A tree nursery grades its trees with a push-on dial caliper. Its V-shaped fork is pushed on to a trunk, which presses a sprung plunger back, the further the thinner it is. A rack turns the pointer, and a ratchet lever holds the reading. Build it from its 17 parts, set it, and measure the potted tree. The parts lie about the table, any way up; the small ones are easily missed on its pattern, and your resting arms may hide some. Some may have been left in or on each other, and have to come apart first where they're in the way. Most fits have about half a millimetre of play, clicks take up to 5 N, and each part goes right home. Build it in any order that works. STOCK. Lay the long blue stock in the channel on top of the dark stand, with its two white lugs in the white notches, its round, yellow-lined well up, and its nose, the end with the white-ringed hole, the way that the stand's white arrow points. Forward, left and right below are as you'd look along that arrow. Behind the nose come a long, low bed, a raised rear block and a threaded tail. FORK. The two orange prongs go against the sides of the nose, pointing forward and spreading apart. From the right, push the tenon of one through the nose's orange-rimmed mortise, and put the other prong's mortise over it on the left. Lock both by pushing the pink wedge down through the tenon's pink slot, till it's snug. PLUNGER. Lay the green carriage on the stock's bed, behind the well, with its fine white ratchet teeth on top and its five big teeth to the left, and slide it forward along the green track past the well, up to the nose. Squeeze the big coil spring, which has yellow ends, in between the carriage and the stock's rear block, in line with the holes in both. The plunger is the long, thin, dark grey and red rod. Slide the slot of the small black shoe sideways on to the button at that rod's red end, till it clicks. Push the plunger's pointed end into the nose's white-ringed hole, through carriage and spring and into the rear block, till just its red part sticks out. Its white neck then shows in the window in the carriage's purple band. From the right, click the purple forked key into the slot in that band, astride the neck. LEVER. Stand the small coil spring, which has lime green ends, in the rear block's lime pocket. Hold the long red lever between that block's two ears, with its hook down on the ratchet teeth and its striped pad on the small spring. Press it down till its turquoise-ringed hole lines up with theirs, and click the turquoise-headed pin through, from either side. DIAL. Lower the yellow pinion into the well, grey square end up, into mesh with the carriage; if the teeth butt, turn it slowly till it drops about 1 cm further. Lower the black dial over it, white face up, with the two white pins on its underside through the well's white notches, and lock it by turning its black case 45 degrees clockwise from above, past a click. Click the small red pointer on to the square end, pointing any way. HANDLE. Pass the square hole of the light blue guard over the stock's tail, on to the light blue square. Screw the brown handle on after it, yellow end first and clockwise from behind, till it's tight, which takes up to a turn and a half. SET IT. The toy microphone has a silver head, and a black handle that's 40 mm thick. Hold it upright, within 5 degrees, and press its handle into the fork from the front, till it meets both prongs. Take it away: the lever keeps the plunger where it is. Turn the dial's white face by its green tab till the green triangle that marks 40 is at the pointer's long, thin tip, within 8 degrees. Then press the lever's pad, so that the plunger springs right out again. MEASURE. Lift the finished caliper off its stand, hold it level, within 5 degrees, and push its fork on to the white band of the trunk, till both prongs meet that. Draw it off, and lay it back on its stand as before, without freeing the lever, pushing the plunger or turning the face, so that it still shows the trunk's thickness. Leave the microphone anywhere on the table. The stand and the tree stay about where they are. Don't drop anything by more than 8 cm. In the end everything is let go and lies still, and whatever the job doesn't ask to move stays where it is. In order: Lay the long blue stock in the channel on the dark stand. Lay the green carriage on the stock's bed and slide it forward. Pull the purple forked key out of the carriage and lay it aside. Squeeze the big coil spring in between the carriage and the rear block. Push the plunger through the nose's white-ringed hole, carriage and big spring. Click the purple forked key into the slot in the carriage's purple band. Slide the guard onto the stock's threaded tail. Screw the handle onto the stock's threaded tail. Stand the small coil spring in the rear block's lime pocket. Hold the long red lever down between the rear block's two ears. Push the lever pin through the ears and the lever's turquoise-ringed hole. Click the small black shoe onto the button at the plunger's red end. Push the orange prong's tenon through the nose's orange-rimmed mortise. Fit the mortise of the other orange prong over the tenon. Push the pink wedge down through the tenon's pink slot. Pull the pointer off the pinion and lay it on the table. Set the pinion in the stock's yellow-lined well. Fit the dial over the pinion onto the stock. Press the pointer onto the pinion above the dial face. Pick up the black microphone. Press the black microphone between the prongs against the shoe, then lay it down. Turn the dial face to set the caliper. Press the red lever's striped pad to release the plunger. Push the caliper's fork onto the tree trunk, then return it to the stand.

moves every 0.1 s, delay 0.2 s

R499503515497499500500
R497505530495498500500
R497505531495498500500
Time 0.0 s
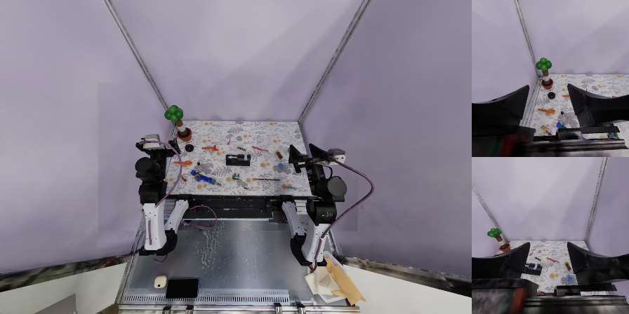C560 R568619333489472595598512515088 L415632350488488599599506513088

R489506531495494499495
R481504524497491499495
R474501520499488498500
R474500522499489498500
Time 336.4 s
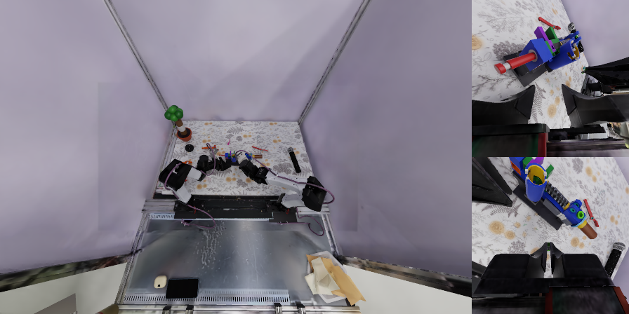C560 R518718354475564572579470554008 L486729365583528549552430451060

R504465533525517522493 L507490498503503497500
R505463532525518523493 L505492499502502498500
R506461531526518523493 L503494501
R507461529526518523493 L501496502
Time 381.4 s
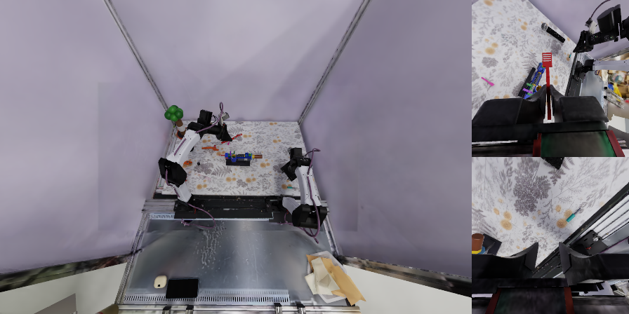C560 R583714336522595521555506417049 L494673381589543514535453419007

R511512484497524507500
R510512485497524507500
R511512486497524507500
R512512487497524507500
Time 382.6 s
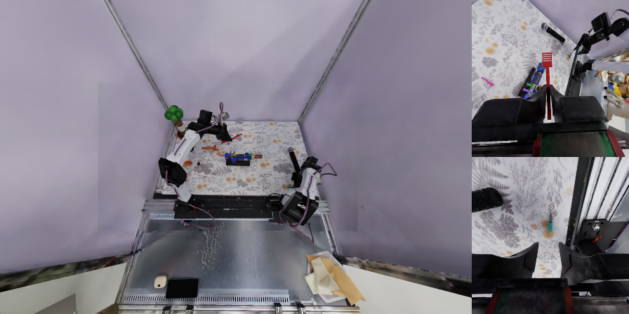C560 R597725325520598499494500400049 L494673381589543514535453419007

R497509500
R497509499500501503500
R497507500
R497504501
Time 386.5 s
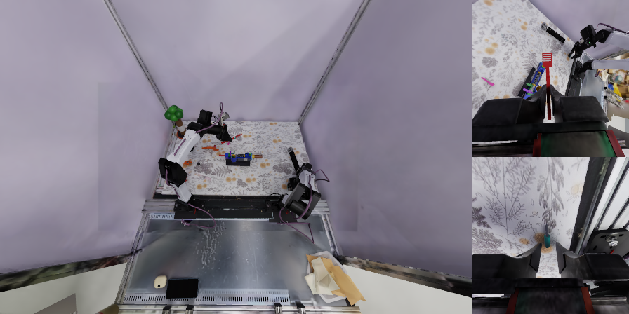C560 R596742324515599496493497400035 L494673381589543514535453419007

R504500500
R502500499
hold
hold
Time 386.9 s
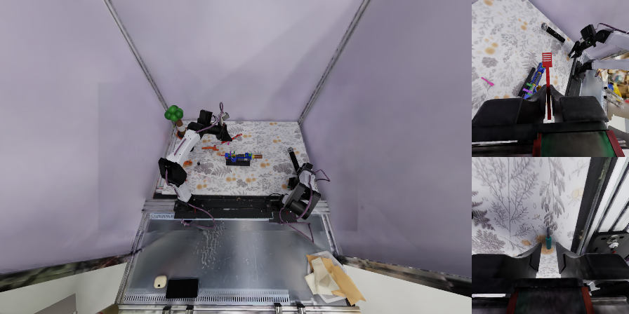C560 R597742324518598497492498400035 L494673381589543514535453419007

hold
hold
R499500500500500500465
R499499500500500500465
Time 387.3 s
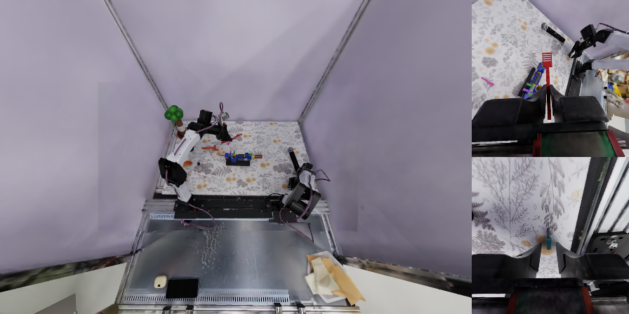C560 R597742324518598496492498400035 L494673381589543514535453419007

R500499500500500500479
R500499500500500500490
R500499500500500500490
R500499500500500500490
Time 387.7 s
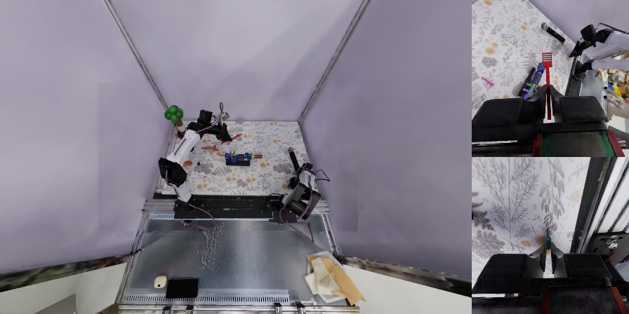C560 R597742324518598497493498400011 L494673381589543514535453419007

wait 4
R496491497498499502490 L508510501507504501494
R492482494497499503490 L515519503514508503494
R487475500499495503490 L520528502518513504494
R483471509503492503490 L525530500522516505494
R474475516505486504490 L525531502523517506494
R466480519506482506490 L524531503524516506494
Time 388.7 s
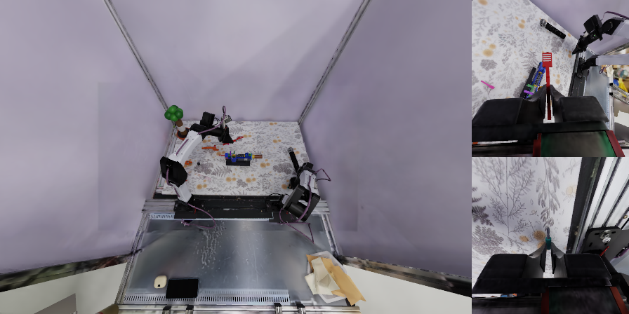C560 R596738323517598496495496400011 L497679380589544510530458414007

R459484521507480507490 L523531505525516506494
R457485522507479508490 L523532504524516506494
R456485524508479508490 L523530504523516505494
R456484525508479509490 L523529504522515505494
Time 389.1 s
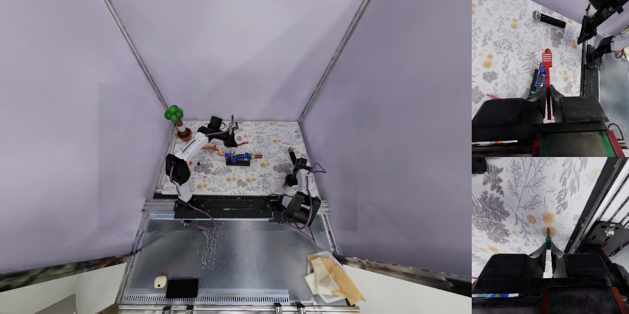C560 R587734328516599503516500401011 L503688378588548502516474405007

R455484525508479509490 L522528504520513504494
R454484525508479509490 L521527503518511503494
R453484525507478509490 L518524503514509502494
R452485526507478509490 L515522504512507502494
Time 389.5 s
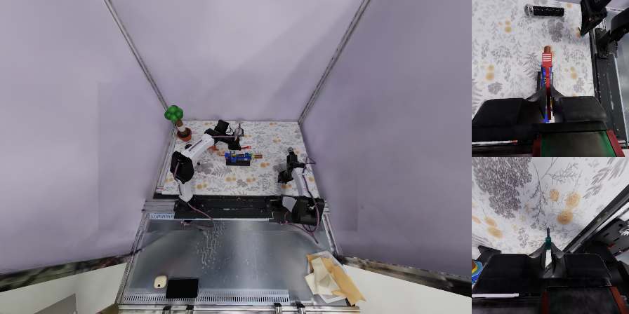C560 R575730333509599512541507409011 L510697378586551497503490401007

R452485528507478510490 L511521503509505502494
R452484529508477510490 L507523502506503502494
R451484529508476510490 L505517501504502501494
R450484528509475510490 L504511502504501501494
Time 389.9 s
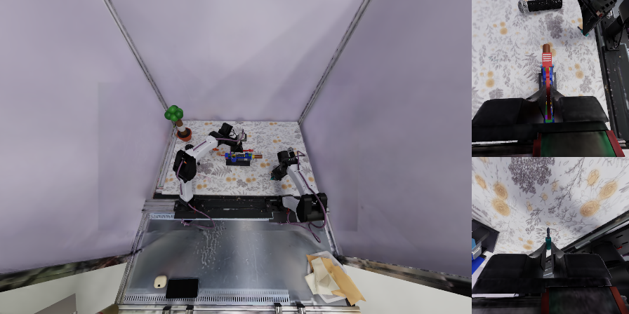C560 R563727338501599516561512422011 L513704377585553495496496400007

R449484527509474510490 L504504503505501500494
R449483526508473510490 L504502503505501500494
R449483526508473510490 L504502502504501500494
R448483526508473511490 L504502502504501500494
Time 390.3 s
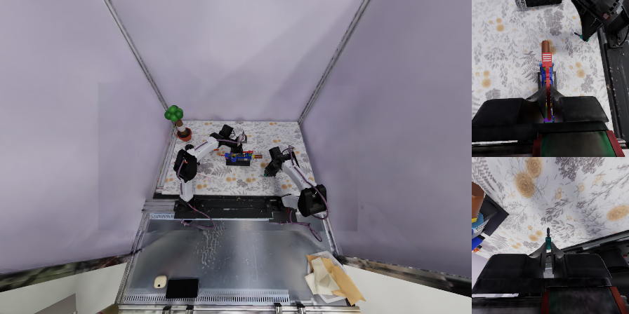C560 R550724343491598520577519439011 L513707377584554494496496400007

R448483525508473511490 L503501501503501500494
R448483524508472511490 L503502500
R448483523508472511490 L501501500
R451484521507473510490
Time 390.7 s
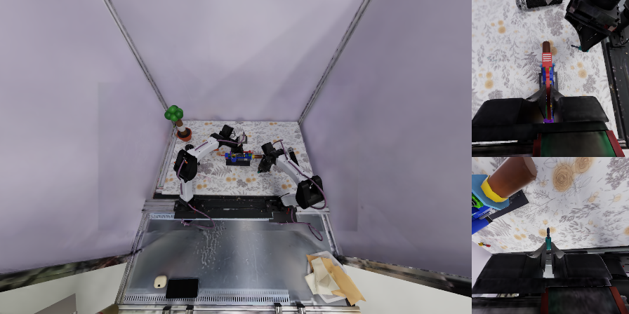C560 R538721349482596521589525461011 L514707378584554495495499400007

R460487517506479509490
R465488516505482509490
R469489514504485508490
R470489514504486508490
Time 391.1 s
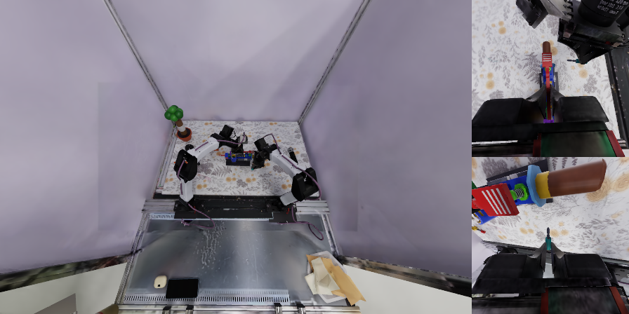C560 R528719354473594519594530483011 L514707378584554495494500400007

R474490511504489508490
R479492510503492507490
R482492512502494507490
R482492515502495506490
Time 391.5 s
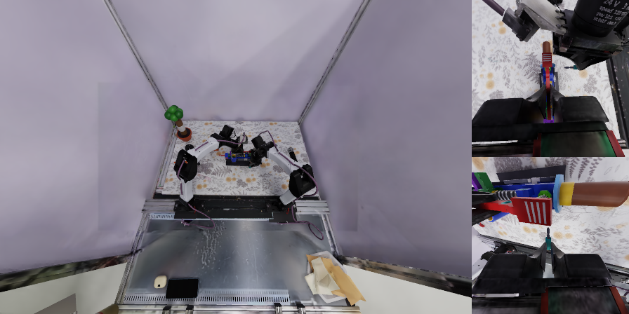C560 R524718356469593518594533492011 L514707378584554495494500400007

R482492515502496506490
R484492514502497506490
R485492513502497506490
R486493511501498506490
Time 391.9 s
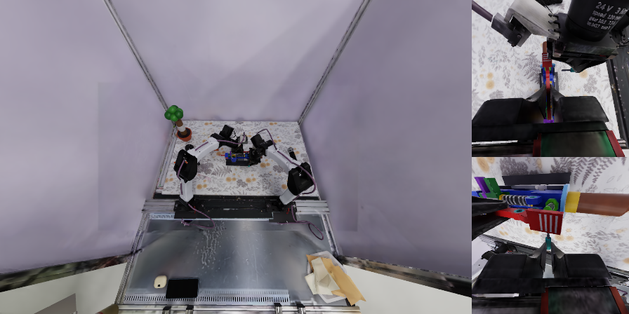C560 R522717359468593519594533495011 L514707378584554495494500400008

R487494509501498506490
R488494507501498506490
R488494506501497506490
R488494506501497506490
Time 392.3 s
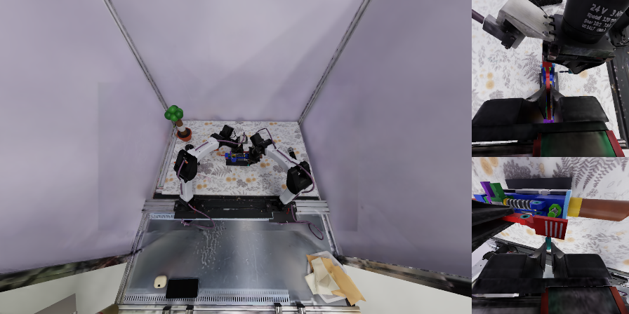C560 R521717360468593519594533495011 L514707378584554495494500400008

R487494505501497506490
R489495505501498505490
R492496504501499504490
R496497504
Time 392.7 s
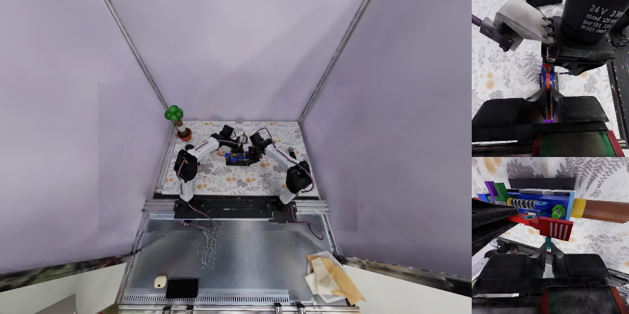C560 R520716361465592518593536496011 L514707378584554495494500400008

R498498502
hold
hold
hold
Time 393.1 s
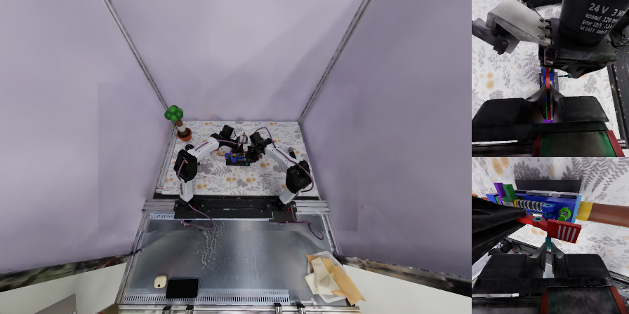C560 R518715362462591518592539497011 L514707378584554495494500400008

hold
L500501501
L501502501501499500494
L501504501
L501504501
L501504501
L502503502502499500494
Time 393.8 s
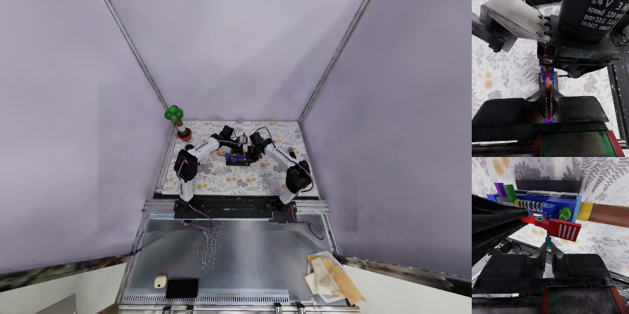C560 R518715362462591518592539497011 L514709377584554495494499400008

L502502502
L502499502
L503499502
L503499502
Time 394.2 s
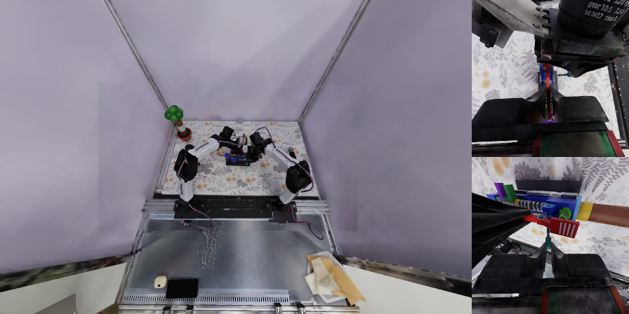C560 R518715362462591518592539497011 L514710377584555495495499400007

L503499502
L502499502
L502499501
L501499501
L501498501
L500498501
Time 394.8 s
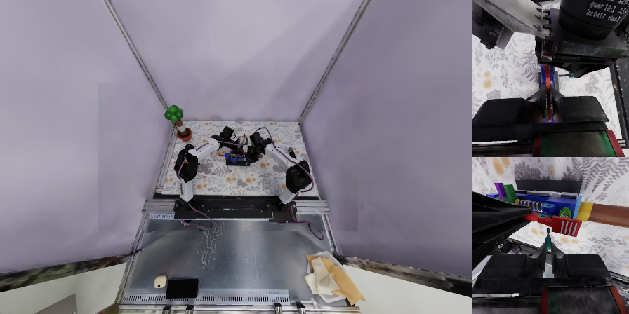C560 R518715362462591518592539497011 L514710377584555496495500400007

L500498500
hold
L500498500
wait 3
L500499500
L500500500
L500501500
L500503501
L500504501
L500505500
L499507500
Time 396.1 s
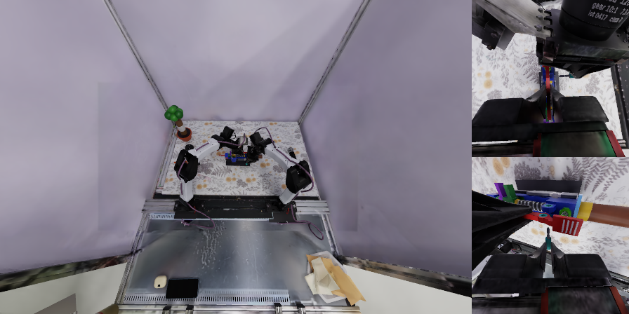C560 R518715362462591518592539497011 L514710378584555496495501400007

L499507500
L499507500
L499507500
L499507500
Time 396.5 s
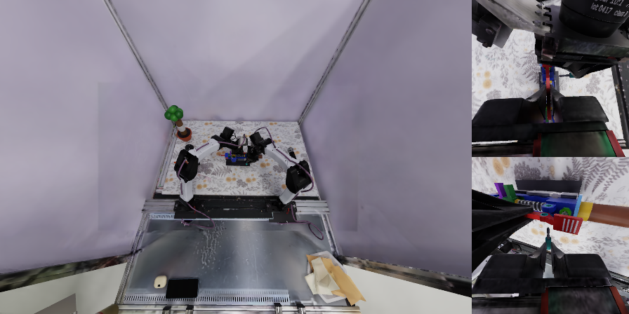C560 R518715362462591518592539497011 L514711378584555496495501400007

L500505500
L500504500
L500503500
L500503500
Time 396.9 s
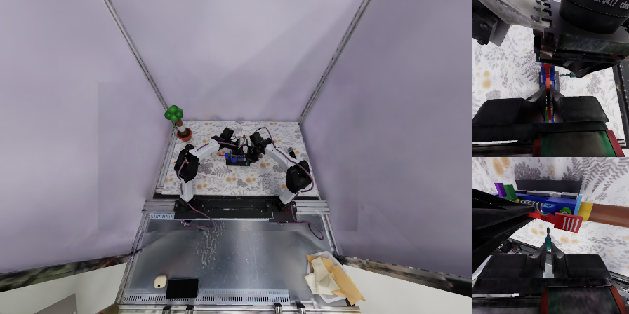C560 R518715362462591518592539497011 L514712378584554497495501400007

L499504500
L499503500
L499503500
L500503500
L500503500
L500502500
L500502500
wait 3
